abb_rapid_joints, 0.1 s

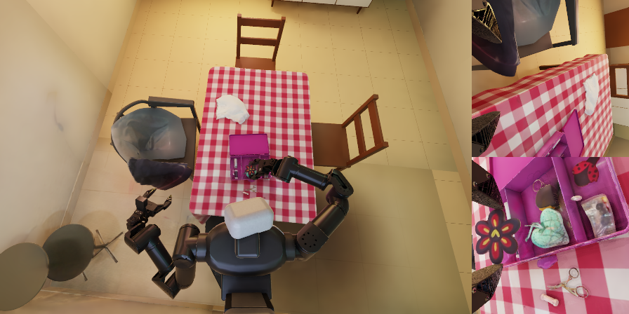R joints -74 -51 87 -113 121 -51 -18, 420 -68 113, 11 51 -85, -96 27 3, 76. L joints 32 8 60 -140 1 45 -77, 273 442 204, 75 -32 -57, -38 -92 1, 92. Camera 74 45 1368, 33 -1 -94, -1 -100 1
T_ROB_R: MoveAbsJ [-74.2,-50.6,86.8,-113.2,121.4,-51.1,-17.6], vmax, fine, tool0;
T_ROB_R: g_MoveTo 76.3;
T_ROB_L: MoveAbsJ [32.1,8.0,59.6,-139.5,0.7,45.4,-76.6], vmax, fine, tool0;
T_ROB_L: g_MoveTo 92.4;

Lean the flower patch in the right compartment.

T_ROB_R: MoveAbsJ [-72.4,-59.1,91.1,-103.5,137.4,-23.4,-39.6], vmax, fine, tool0;
T_ROB_R: g_MoveTo 57.8;
